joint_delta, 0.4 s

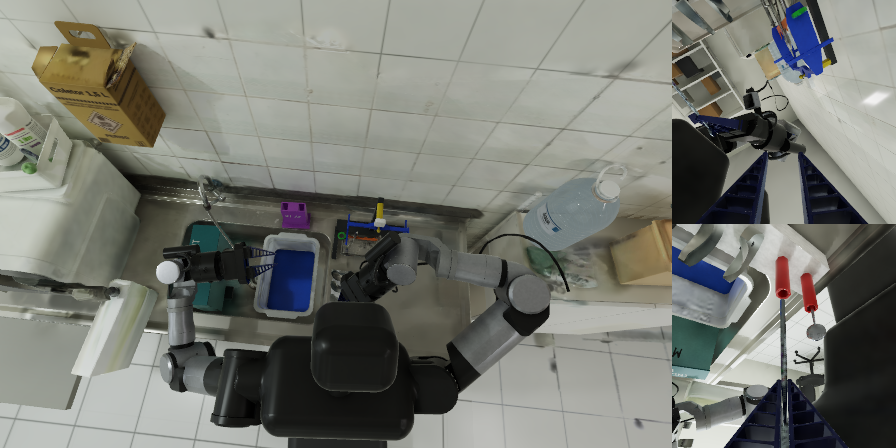R joints -109 -74 78 -128 -140 56 36, 175 -1 350, -30 48 -82, -85 -53 0, 8. L joints -7 45 22 -100 137 88 7, 311 192 380, 16 -99 0, 89 14 44, 29. Camera 53 12 1326, 37 0 -93, 2 -100 1

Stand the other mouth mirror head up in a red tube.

R509505509494513487500492 L500500500500500500500501
